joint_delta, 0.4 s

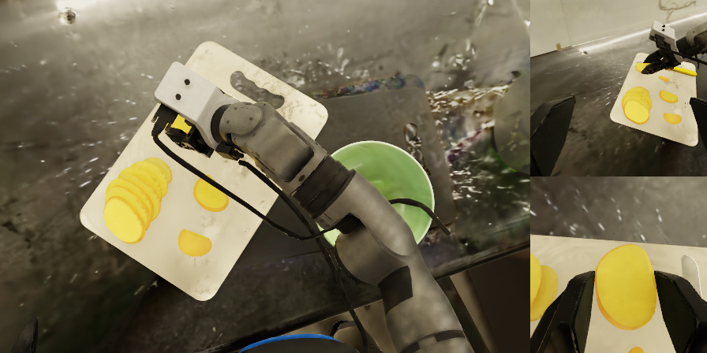R joints -87 -6 34 45 35 52 19, 399 95 43, 42 59 -69, 81 -58 0, 42. L joints 46 65 117 -22 -89 74 -41, 163 271 235, 87 -39 -30, -39 -92 5, 82. Camera 102 24 842, 25 -3 -97, -13 -99 0

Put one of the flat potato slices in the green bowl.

R499498496494505499499458
